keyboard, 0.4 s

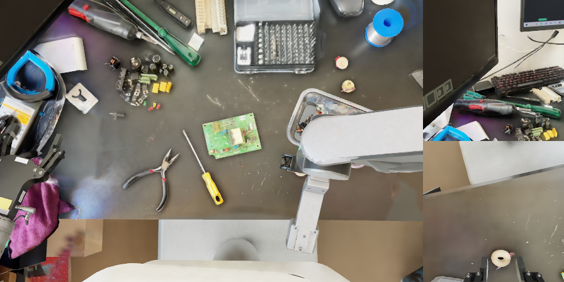R 120 829 68, 1 100 0, -97 1 23, 33. L -335 700 112, 25 27 93, 97 1 -26, 70. Camera 855, -6 99 15, 100 6 0

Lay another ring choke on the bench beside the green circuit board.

R> d9 r58 w20 e5
